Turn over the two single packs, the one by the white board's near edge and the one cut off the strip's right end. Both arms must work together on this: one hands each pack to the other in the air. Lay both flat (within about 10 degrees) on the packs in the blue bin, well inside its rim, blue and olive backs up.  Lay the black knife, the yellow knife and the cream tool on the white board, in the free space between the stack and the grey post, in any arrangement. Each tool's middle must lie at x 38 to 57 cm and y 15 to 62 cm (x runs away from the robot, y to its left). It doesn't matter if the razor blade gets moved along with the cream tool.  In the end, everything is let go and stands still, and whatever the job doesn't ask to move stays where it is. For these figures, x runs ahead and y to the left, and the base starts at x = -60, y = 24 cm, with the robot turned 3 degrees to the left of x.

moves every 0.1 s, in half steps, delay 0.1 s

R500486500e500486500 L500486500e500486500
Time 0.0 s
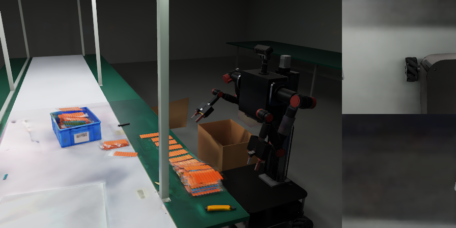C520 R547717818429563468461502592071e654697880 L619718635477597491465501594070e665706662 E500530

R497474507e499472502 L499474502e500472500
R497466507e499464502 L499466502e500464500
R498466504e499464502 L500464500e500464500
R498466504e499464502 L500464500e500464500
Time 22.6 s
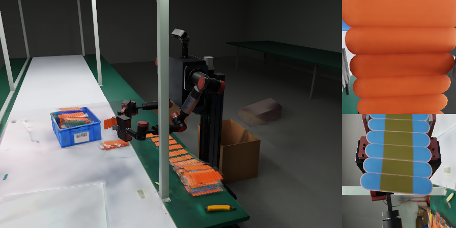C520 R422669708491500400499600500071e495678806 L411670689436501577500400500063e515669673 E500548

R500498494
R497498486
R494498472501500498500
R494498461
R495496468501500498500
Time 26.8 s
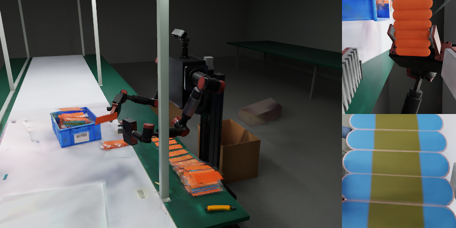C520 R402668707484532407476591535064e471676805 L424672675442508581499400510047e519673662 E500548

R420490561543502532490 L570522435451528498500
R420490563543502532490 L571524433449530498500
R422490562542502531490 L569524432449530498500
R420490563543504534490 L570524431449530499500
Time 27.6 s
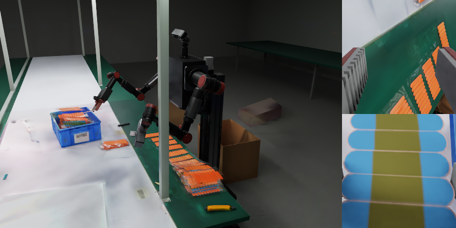C520 R369665733455567441447533578064e440663813 L454682648478568569516432572042e521668628 E500548

R426502553533504526490 L570524431449530498500
R429512543526502521490 L570524431448530497500
R434528532518500514490 L568522430449528498500
R439536524512500509490 L567522434454526497500
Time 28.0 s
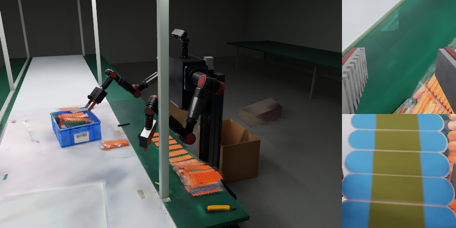C520 R354668743443571458445505583064e434659816 L469687633492590542534463587042e526665618 E500548

R444544517505502504490 L561526431458524497500
R449548510 L552526432465520497500
R458548507 L544528431473516498500
R469542507 L536530435479512498500
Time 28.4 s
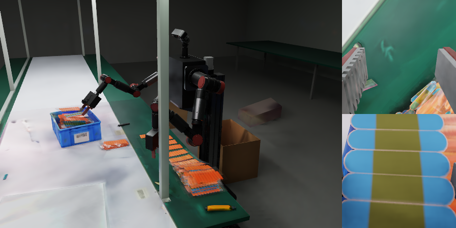C520 R342678746441570461446500584064e433658818 L481692619498599515548488587042e535664610 E500548

R484532502e510506491 L533528438481510499500
R496526500e513508490 L529526443484508498500
R500518500 L518518460490506498500
R500512500 L512510475494504500500
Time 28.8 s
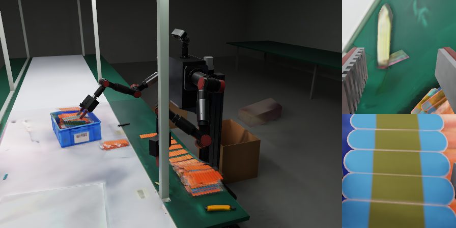C520 R338684748440570462446500584064e434659817 L487698607499600502555499584042e545662605 E500548

R500504500 L504504489
hold
hold
hold
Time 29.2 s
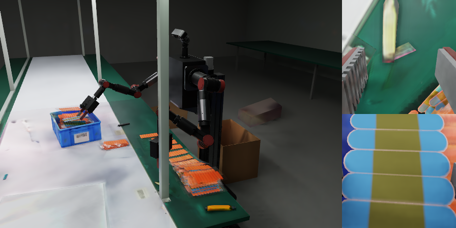C520 R338685748440570462446500584064e434660817 L488699605499600500556500583042e547662604 E500548

R500500500500500500514 L501508498
R500500500500500500508 L500516496
R500498500500500500505 L500534494500502500500
L498550493500504500500
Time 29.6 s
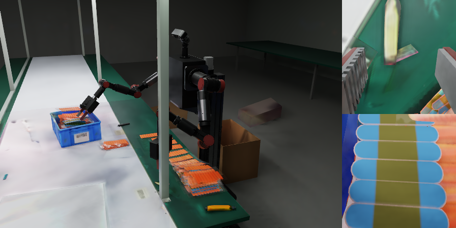C520 R338685748440570462446500584072e434660817 L488702604499600500556501583042e549663605 E500548

R504486501 L499562491500506500500
R509472504 L498568489
R528458515 L500566489501504498500
R544448526501498498500 L499558491
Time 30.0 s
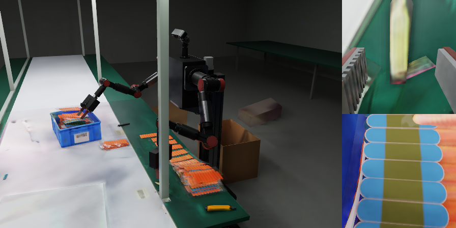C520 R341681748440570461445500584072e434660818 L487715601499600500559501581042e553665606 E500548

R568464546503498497500 L500544496500502500500
R588482560503498497500 L501532498
R593486564501498496500 L501522498
R593492569502498494500e540532541 L500516500
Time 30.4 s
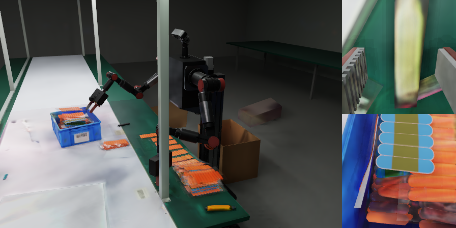C520 R356674757442572461443499583072e438665825 L487724600499600500560501580042e556666607 E500548

R587500568504498495481e542530542 L500512500
R582508566504498495481 L500508500
R574520570504496495489 L499502502500500500460
R566528573504496495500 L500500500500502500460
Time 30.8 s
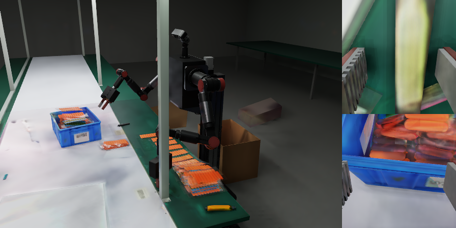C520 R375675772446575461442500581056e447671835 L487726600499600500560501580037e556666608 E500548

R558536572504498495500 L500500500500500500469
R553546574504498495500 L500498500500500500481
R551550573504496495500 L500498500500500500482
R549552573502496494500 L500500500500500500482
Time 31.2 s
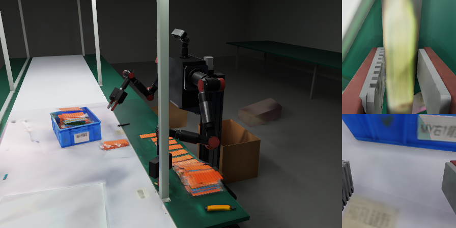C520 R387684787450578462440500580054e460675850 L487726600499600500560501580019e556666608 E500548

R548552575502498494500
R549550573504498495500
R547546568504498495500
R544544562504498495500
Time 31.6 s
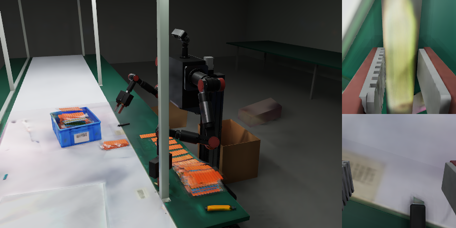C520 R397694802453580463438501579054e477674866 L487726600499600500560501580019e556666608 E500548

R531532542
R518518526
R508506514
R503502503
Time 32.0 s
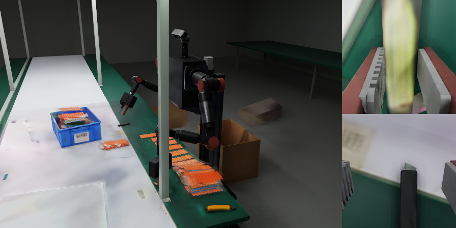C520 R403700811455582464438501578054e488671873 L487726600499600500560501580019e556666608 E500548

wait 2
R501498503
R502498505
R505498510
R509500516501502498500
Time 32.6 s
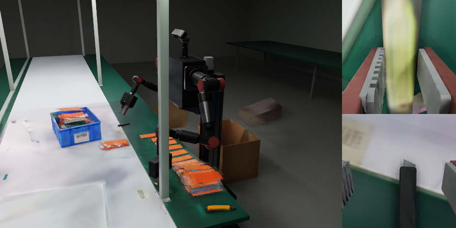C520 R403700812455582464438501578054e489671874 L487726600499600500560501580019e556666608 E500548

R510500519
R512498520
R512498520500502500500
R508500518
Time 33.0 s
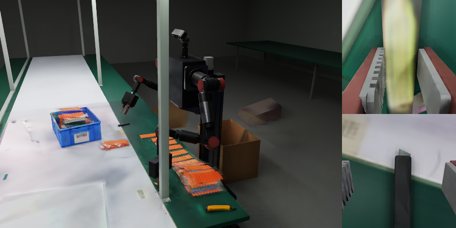C520 R405700815455582464439501579054e492669877 L487726600499600500560501580019e556666608 E500548

R506500513
R505500508500502500500
R503500503
hold
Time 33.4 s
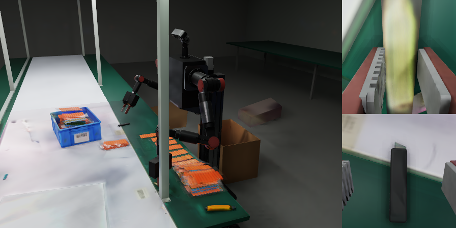C520 R406700818455582465439501580054e495668878 L487726600499600500560501580019e556666608 E500548

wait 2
R500510500 L500492500
R498518499 L500486500
R495542496 L500470500
R494562493 L500456500
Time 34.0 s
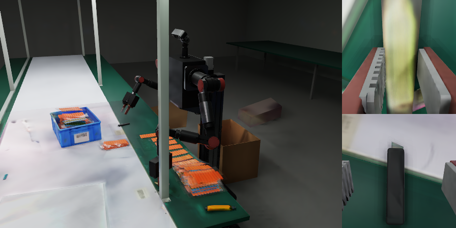C520 R405703818454582465440500580054e496668877 L488725601500600500561500579019e555666608 E500548

R494572493 L484456498
R493574495 L469464497
R496558494 L443478497
R497544497 L422492497
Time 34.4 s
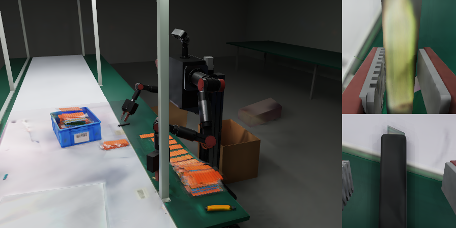C520 R404717817454582465440500580054e500670874 L483717600500600500561500580019e549664606 E500548

R499530497 L412498496
R500522500 L416504495
R500514500 L430508498
R502508501 L444514502
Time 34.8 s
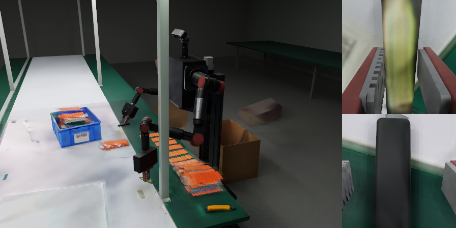C520 R403724816454582465440500580054e501671872 L466718599500600500560500580019e534661607 E500548

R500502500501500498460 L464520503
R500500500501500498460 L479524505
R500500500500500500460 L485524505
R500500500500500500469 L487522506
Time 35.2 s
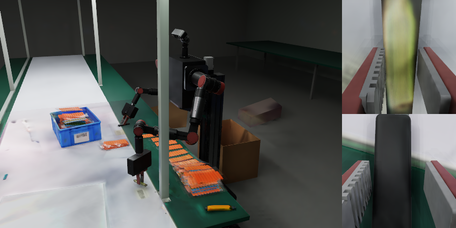C520 R403724816454582465440500580028e501671872 L459723600500600500560500580015e528660609 E500548

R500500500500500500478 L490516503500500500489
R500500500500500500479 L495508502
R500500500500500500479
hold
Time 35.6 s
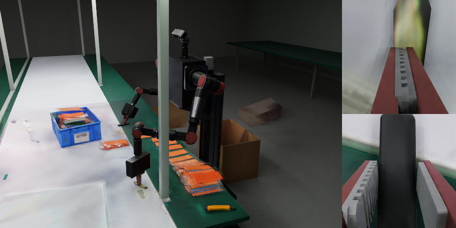C520 R403724816454582465440500580023e501671872 L458726600500600500560500580000e527660610 E500548

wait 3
R501488498 L500484500
R501476498 L501468503
R501452496 L512448513
R503432493 L524434522500498500500
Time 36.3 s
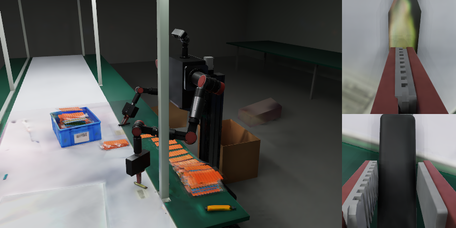C520 R404722815455582465440501580023e501671872 L458721602500600500561500579000e527661610 E500548

R507434471499496502490 L553440535500488500540
R513444449499494502490 L576450547500482500540
R523464419500490500490 L591460552501478498540
R529484398500486500490 L592464555501476498540
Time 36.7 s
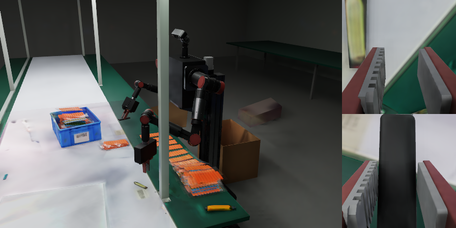C520 R406709808455582464438500578023e496673870 L469709610499600500552500585026e533664611 E500548

R531488386499484502490 L595468543500476500530
R531490386499484502490 L594470530500476500518
R534490384500484500490 L595476509501478498506
R532490388500484500490 L591482492501478498500
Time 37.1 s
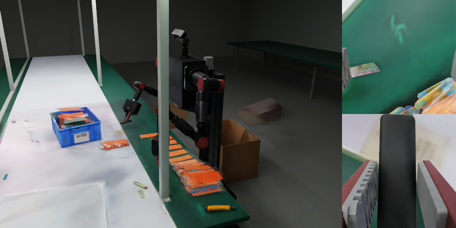C520 R414707785460582459429500570023e490679857 L489701618499600500536500593062e544670616 E500548

R532488384499484502490 L593486469500478500500e568510511
R532488384499486502490 L593492452500478500500
R534490384498484499490 L595496438499476497500
R535490383498484499490 L593496431501478498500
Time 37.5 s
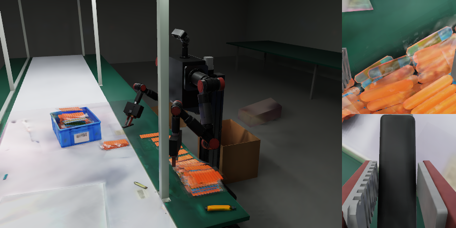C520 R421705760464582455421499562023e484682840 L509699610499600500519500598062e559672618 E500548

R534490384500484500490 L585498423500480500500
R534488384500484500490 L578498419500478500500
R533488386498486499490 L569498415500480500500
R534488383497484501490 L563500409500480500500
